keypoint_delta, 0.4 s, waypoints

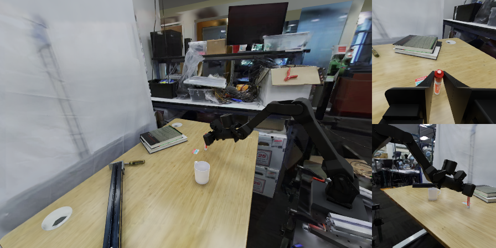R 110 436 803, -66 39 65, 70 -1 72, 14. Camera 545, -1 40 91, 100 4 0

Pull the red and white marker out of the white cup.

R501502500481501481517500518
